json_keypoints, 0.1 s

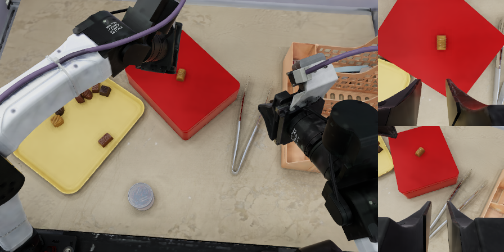R 278 -176 263, 82 45 -35, 46 -88 -4, 18. L 400 35 196, 60 -15 -79, -14 -99 8, 33. Camera -3 -43 808, 38 2 -92, 7 -100 1
{"right": {"points": [179.3, -229.9, 305.0, 269.4, -159.5, 263.9, 287.0, -193.0, 262.5]}, "left": {"points": [328.2, 53.2, 290.0, 396.1, 8.7, 197.8, 403.8, 61.3, 193.4]}}

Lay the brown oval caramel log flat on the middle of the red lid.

{"right": {"points": [179.4, -229.9, 305.1, 269.4, -159.3, 264.2, 287.1, -193.1, 262.7]}, "left": {"points": [319.3, 56.3, 293.5, 391.4, 11.9, 204.3, 398.8, 64.5, 200.1]}}
